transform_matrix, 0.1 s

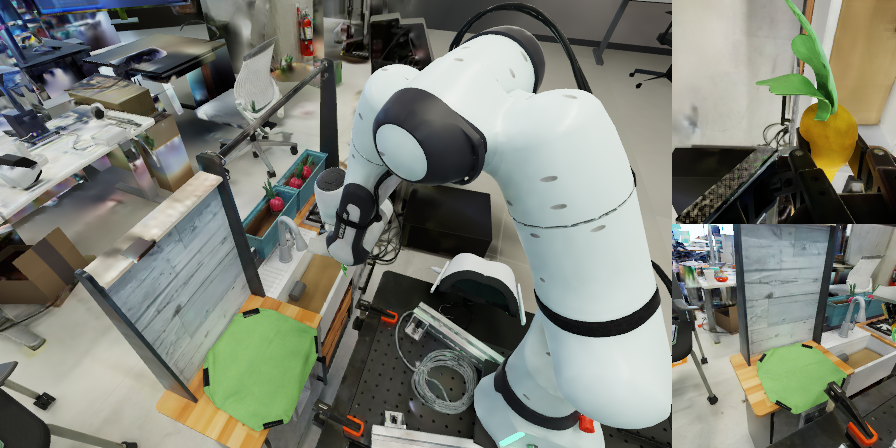R 474 -286 160, 2 -30 -95, 99 15 -3, 28. Camera 218 343 911, 30 -66 -69, -91 -41 0
matrix: -0.147 0.989 0.016 0.474 0.943 0.145 -0.299 -0.286 -0.298 -0.029 -0.954 0.160; gripper: 0.028

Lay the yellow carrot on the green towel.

matrix: -0.165 0.985 0.047 0.481 0.936 0.172 -0.307 -0.235 -0.311 -0.006 -0.951 0.164; gripper: 0.000
